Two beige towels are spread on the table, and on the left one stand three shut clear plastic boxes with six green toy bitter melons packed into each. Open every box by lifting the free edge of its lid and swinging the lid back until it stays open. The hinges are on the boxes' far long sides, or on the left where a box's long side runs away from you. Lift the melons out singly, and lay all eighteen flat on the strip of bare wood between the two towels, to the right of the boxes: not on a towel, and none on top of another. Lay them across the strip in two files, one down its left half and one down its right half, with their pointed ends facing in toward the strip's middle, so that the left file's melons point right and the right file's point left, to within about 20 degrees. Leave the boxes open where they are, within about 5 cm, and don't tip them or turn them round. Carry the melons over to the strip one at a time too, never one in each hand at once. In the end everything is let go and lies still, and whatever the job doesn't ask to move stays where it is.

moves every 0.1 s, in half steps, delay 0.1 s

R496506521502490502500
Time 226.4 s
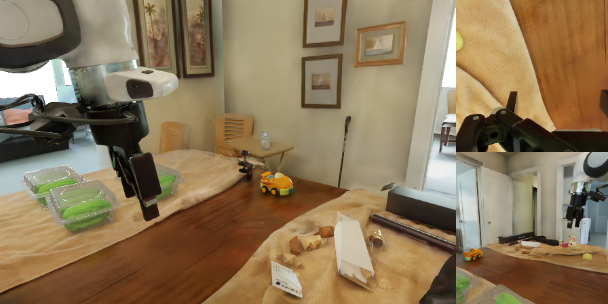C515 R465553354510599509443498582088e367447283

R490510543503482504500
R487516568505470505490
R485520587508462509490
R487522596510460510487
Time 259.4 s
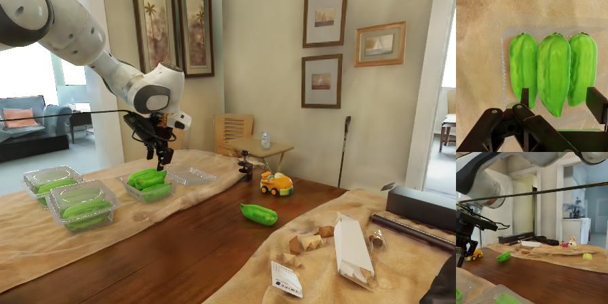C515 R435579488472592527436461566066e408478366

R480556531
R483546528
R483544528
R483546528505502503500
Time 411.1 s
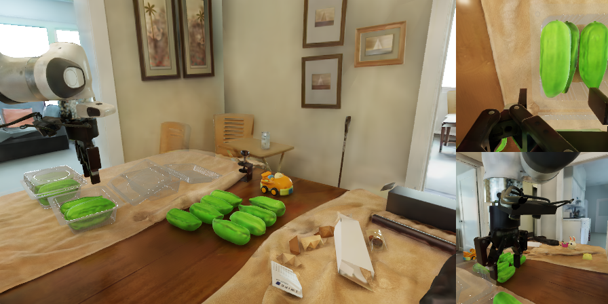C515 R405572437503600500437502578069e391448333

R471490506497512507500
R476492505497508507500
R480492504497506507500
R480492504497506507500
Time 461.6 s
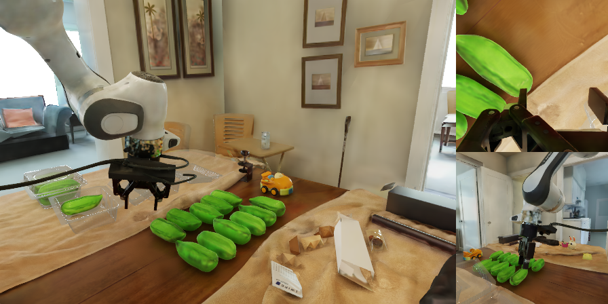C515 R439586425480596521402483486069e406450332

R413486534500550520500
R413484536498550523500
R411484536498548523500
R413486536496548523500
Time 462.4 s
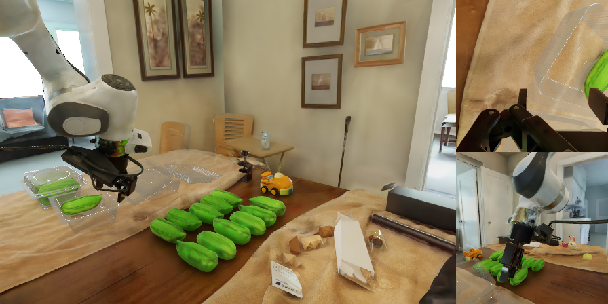C515 R413583439470589534414459530070e401450334

R419492543493544528500
R427492543493540526500
R440496538494534522500
R452496536496528519500
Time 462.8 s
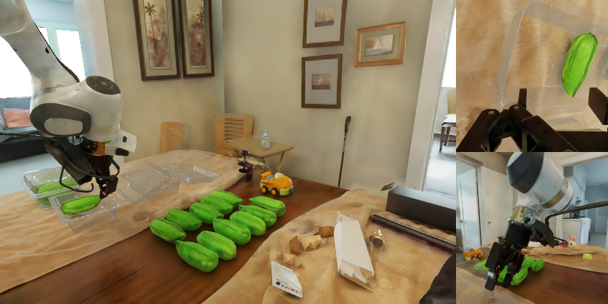C515 R401581445466585539427449546070e399450335

R459498531495524517500
R465498527495520515500
R470500524496518513500
R474500522496516511500
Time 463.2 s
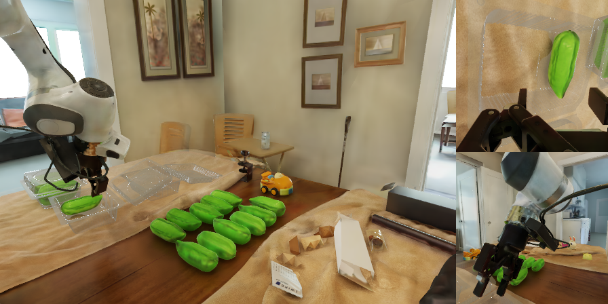C515 R396580448463583542437445554070e399451337

R475500519496514511500
R481500516496512509500
R481498516497510507500
R479498516497510507500
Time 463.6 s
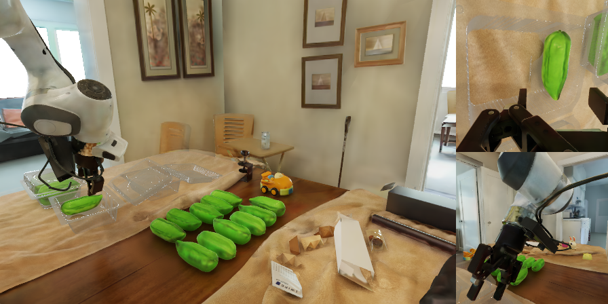C515 R393580450462582543442443557070e398451338

R477498517498510509500
R480500514497510507500
R488500511497508505500
R491502508496506503500
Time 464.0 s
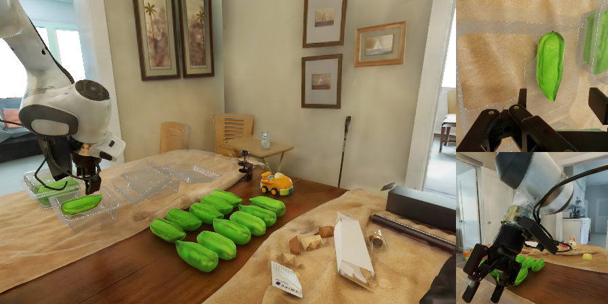C515 R391579451461581544444441559070e398452339

R491500506496504503500
R491500506496504503500
R491500506
R493502505
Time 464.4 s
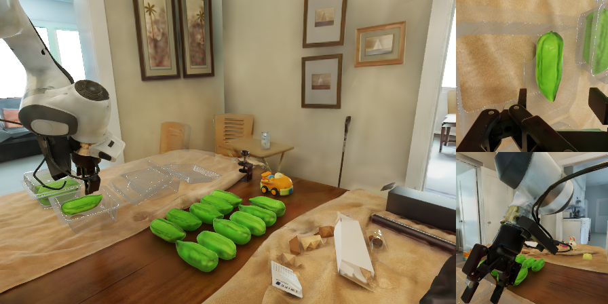C515 R391579452461581544446441560070e398452339

R496502503
hold
R504502499
R506502499
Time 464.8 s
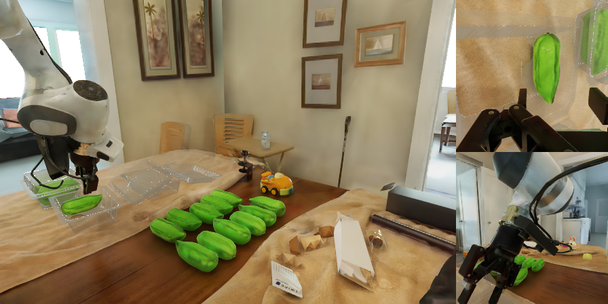C515 R390580452461581544447441561070e398452339

R504500499
hold
hold
hold
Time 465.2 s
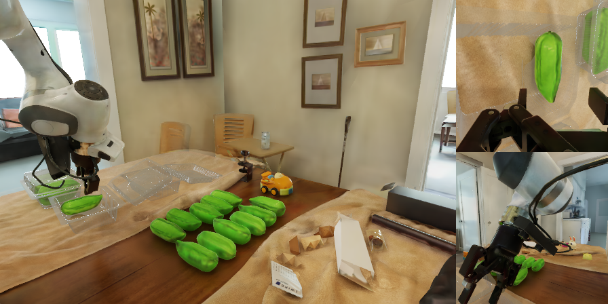C515 R391580452462581544447442561070e399452339

hold
R492516510
R484532520
R476550531500502500492
R470564543500502500492
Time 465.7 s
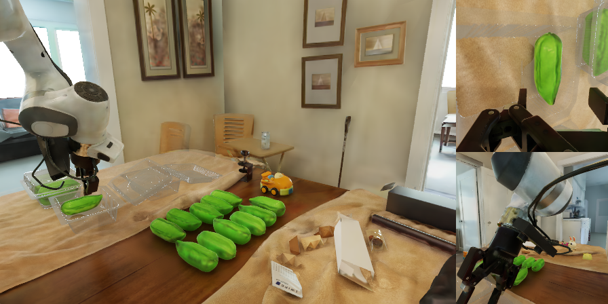C515 R389581453461581543446442561069e399453341

R468570545502502502493
R467570547
R472564542
R475558540
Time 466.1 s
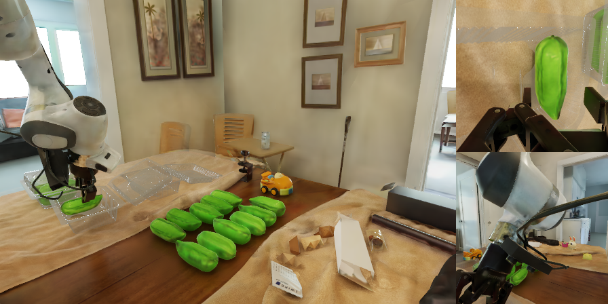C515 R385590458461582543448442563061e402459350

R480550534
R482544530
R483538528
R483536526
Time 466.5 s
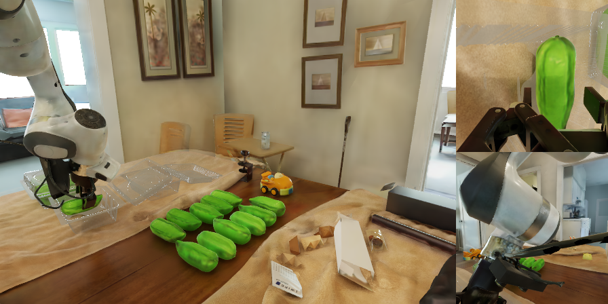C515 R382598462461581543448442563061e404465356

R487526519
R492518512
R497510505
R498506502
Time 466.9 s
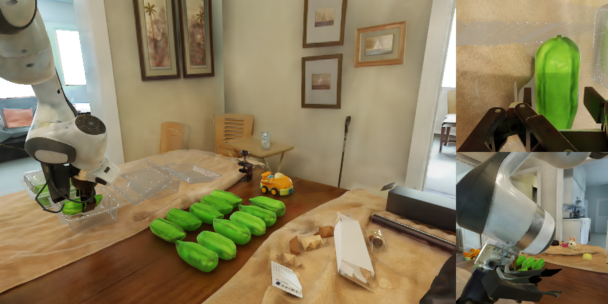C515 R380601465460581543448441563061e405469359

hold
R498504498
R498504498502500498460
R500504498502500498460
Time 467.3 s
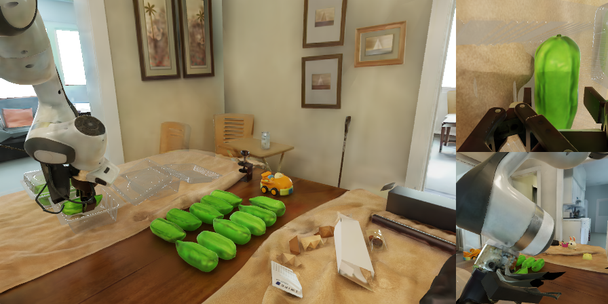C515 R380601465461581544448441562059e404469360

R502502500500500498460
R504502499500500498460
R504502499500500498460
R504502499500500500460
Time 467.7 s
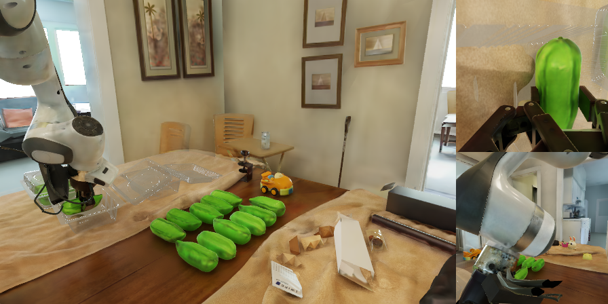C515 R379601465461581544448441562047e404469360

R504502499500500500460
R504502499
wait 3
R505492493
R507484486
R511476482
R511468475
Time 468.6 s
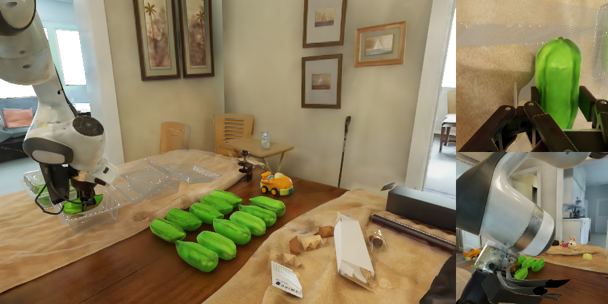C515 R380601465462581545448441562047e404469360

R510460469
R507452466
R508442460
R509436453
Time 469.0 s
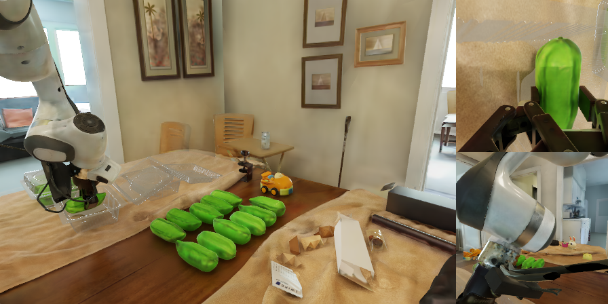C515 R383599465463581545447442562047e403467358

R520410437
R530386423
R535372411
R538366403495498503490
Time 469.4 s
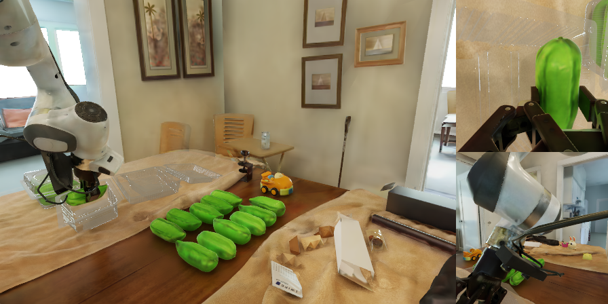C515 R387589461462580547447440560047e402460350

R522402416492498502490
R507440431492500500490
R493474446492500500490
R488494460492498502490
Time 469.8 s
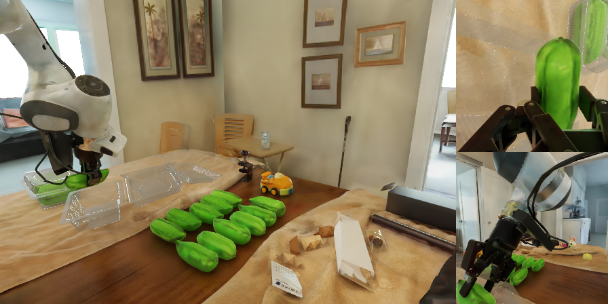C515 R393575454462580547447439560046e398451338

R487498468492498502490
R489496474492498502490
R492492479494500501490
R495488487
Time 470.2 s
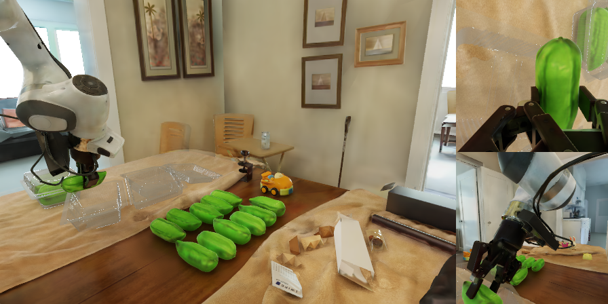C515 R392576451462581545447441561046e397450336

R498490492
R499494496
hold
hold
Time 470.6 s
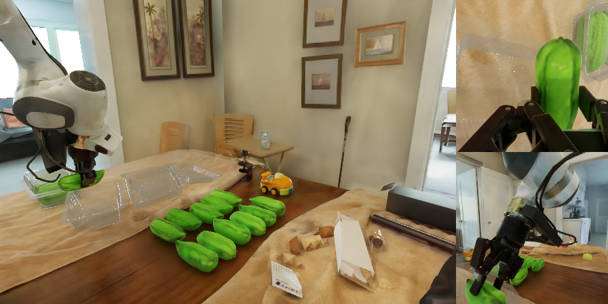C515 R391574449462581544447442562046e396449334

R499504504
R499502504
R501502504
R501502504
R501502504
R501502504
R501502504
R501502504
R501502504
R501502504
R501502504
R501502504
R501502504
R501502506
R501500506
R501500504
hold
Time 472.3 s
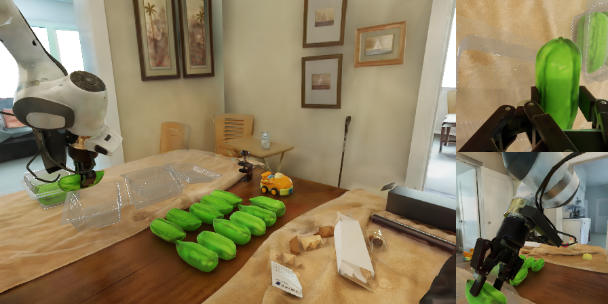C515 R391575449462581544447441562046e397449334

hold
hold
R516502491492508502490
R533504479484518503490
R551504468476530505490
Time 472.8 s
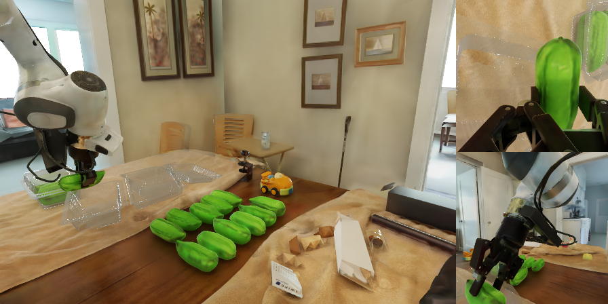C515 R392575449462582543449442564046e397449334

R560504455471536506490
R563504447468540504490
R563502438466542505490
R560498435466544505490
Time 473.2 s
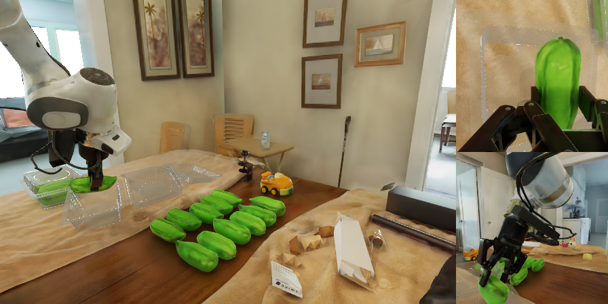C515 R402577446468587538462451579046e398449334

R558494431468544504490
R556492432468546504490
R556492432470546502490
R556492432469546500490
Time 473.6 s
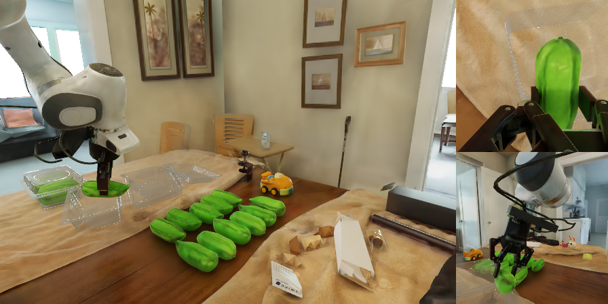C515 R413578440474592530482465592046e399449332

R554492432471546500490
R554494434473548499490
R554494434473548497490
R554494434475548497490
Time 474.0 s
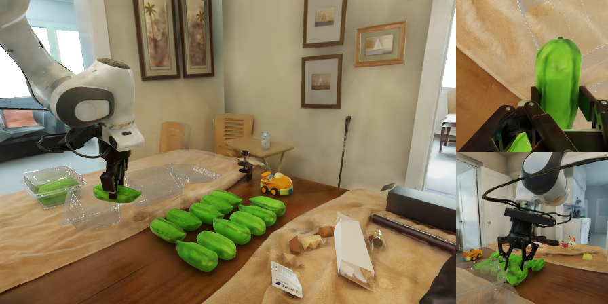C515 R423579433481596522504478598046e400448330

R553494437475550497490
R553496437476550494490
R553496438476550494490
R553504440478550492490
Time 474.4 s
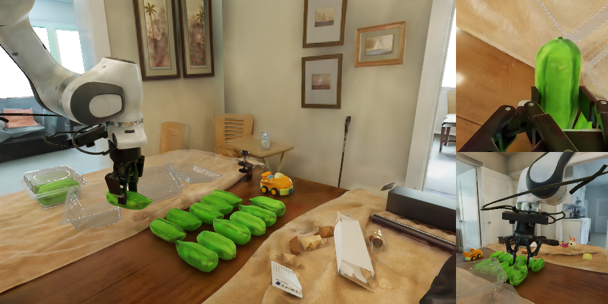C515 R433580425489598513528490596046e401448328

R556510442480550492490
R553526447482548491490
R549542449482546491490
R535564460485536495490
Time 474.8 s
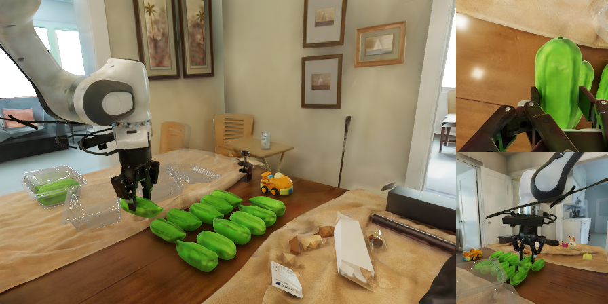C515 R443582418497600506550497586046e402448329

R523572471489526496490
R511562486493516497490
R505556495497510496490
R500546502
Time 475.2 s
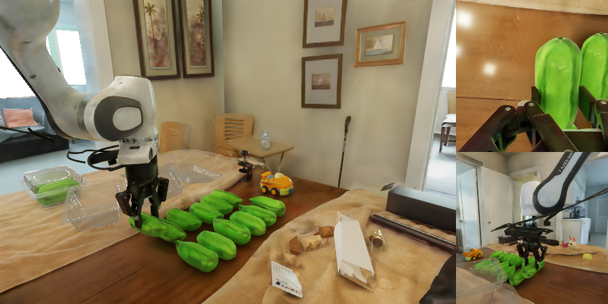C515 R447592413499600500561501579046e406451333

R499538504
R499524504
R501520504
R501516504
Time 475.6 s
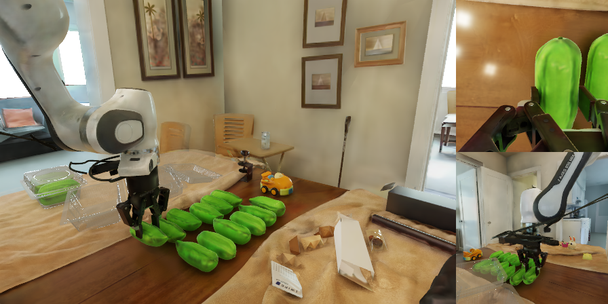C515 R447598412499600499562501578046e408453337

R501516504
R501518504
R501520504
R501520504
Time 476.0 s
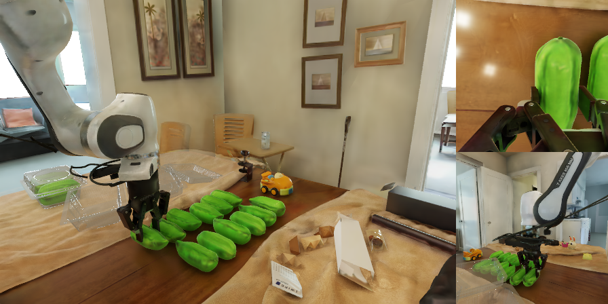C515 R447600412499600499562501578046e408454338

R501514504
R501508504
R501502504502502498514
R501498504502502498509
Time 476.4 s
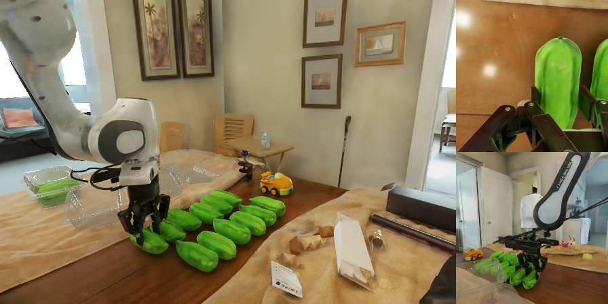C515 R447603412499600499562501578046e409455340

R500498502502500500509
hold
hold
hold
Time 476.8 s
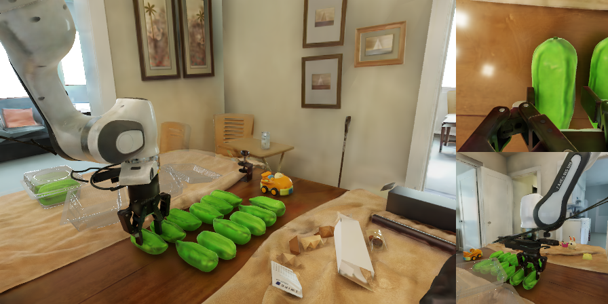C515 R448603413500600500563500578055e409455340

hold
hold
hold
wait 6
R498476498
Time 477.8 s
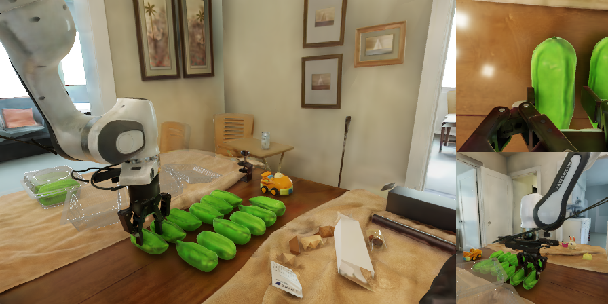C515 R448603413499600500563500578055e409455340

R498454498
R485414505500488502500
R469382508503474504500
R451390512503462505495
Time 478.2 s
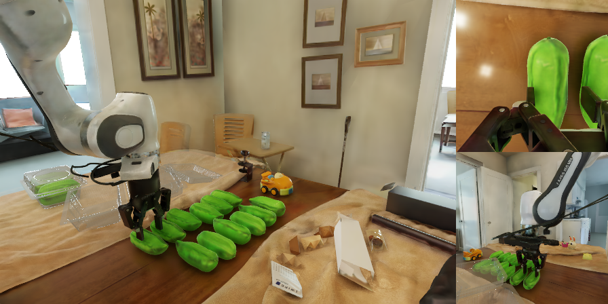C515 R448598414500600501560499580055e407453337

R440412514505454507495
R435448513505450507494
R436476509505448507500
R439490510507446507500
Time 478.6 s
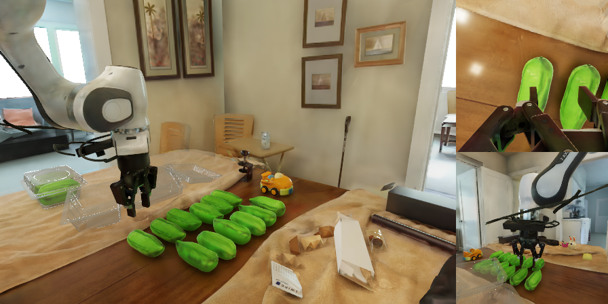C515 R440585419496600506540496592048e402449330

R441492512507446507500
R444490517511446504495
R447488519513448502495
R447488519513448502494
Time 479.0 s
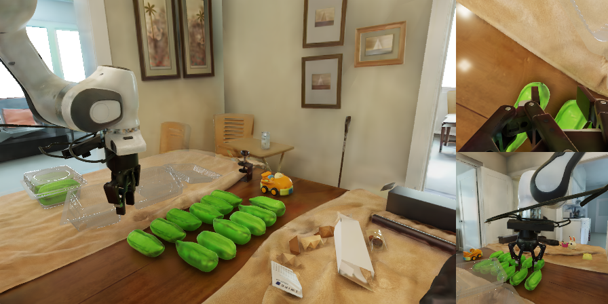C515 R431585422491599508513493599044e401448330

R447488519515448501500
R449488518515448501495
R449488518516448501500
R449488518516448499495
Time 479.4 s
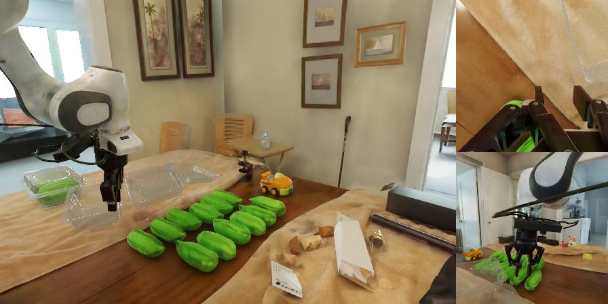C515 R422584426487598513486486598038e399448330

R449486518516448499500
R449486520516448499500
R449486520518448498500
R449488520518450496495
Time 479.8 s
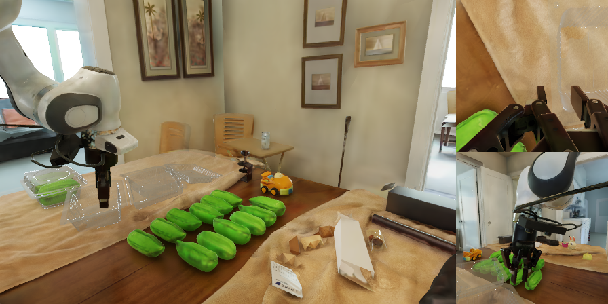C515 R413584430482597517460477589034e398448330

R449488520520450496495
R449490522520450496494
R449490522520448496500
R450490524520450496500
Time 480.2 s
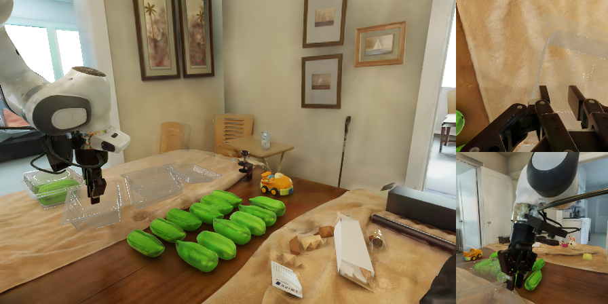C515 R405583433478595521438470572027e397448331

R450492524521450494500
R448494527521450494495
R447496529521450494495
R447496529523450493494
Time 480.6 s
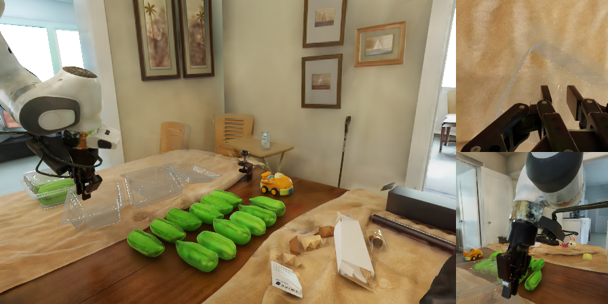C515 R397581436475594525421465550023e396448331

R447498531524450495500
R447496533523452493495
R448496535523452493500
R447494539525452493495
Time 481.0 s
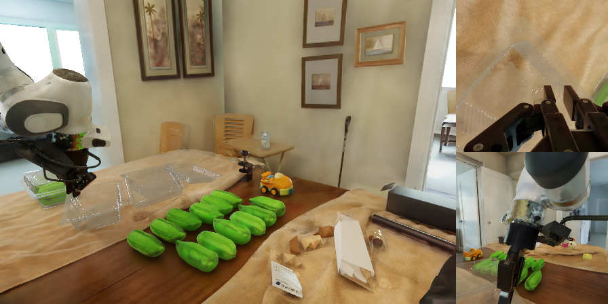C515 R388581439472591529410465524017e395448332

R445492543527452495500
R444492546527452495500
R444492548527452493500
R444492548527452493495
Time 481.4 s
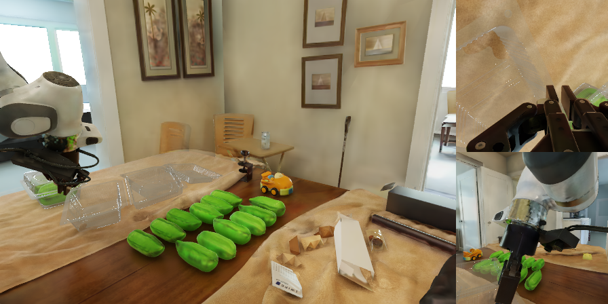C515 R380580442468589533405468496013e395449334

R442490548529454492495
R443490550529454492494
R443488550529454492500
R441486551531454492500
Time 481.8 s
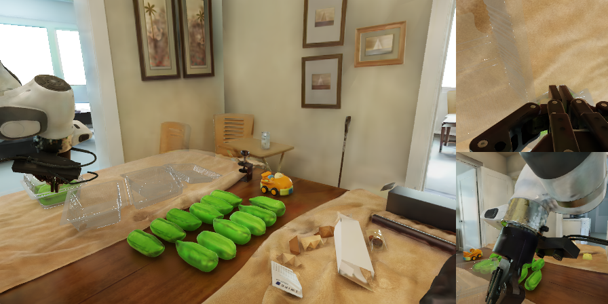C515 R372580446465587536408476469006e396451337

R441484551531456494500
R458486543524470497500
R462484542520472498495
R465480542520474498495
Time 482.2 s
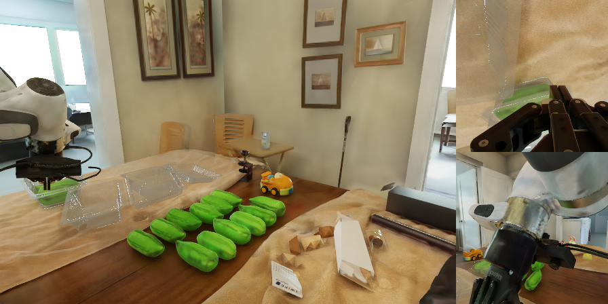C515 R364580449462584539416486448005e399452340

R465478542520476498500
R471478536516482499500
R467472537518480498500
R463464538520476498500
